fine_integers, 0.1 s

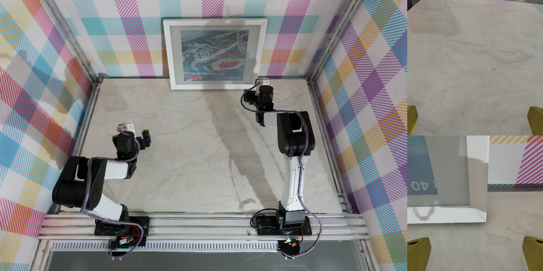R 613 -261 66, 92 0 -38, 0 -100 -2, 76. L 374 307 65, 87 18 -46, 20 -98 -1, 93. Camera -144 -10 951, 50 1 -87, 0 -100 -1
61269,-26136,6649,-25997,181,-17417,7565,37361,30736,6532,-25775,-2545,-15721,9300

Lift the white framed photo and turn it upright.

61911,-26030,6840,-26051,195,-17655,7454,37363,30737,6534,-25773,-2546,-15722,9300
